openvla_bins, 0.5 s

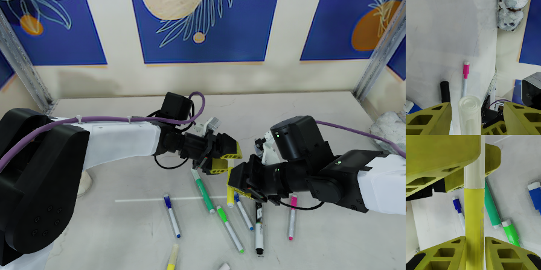R 67 111 529, -67 25 70, 70 54 47, 14. L 76 62 577, 92 32 22, 38 -62 -69, 42. Camera 560, 0 -68 -73

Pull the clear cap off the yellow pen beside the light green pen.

128 128 128 128 128 128 0 130 130 126 128 128 128 117
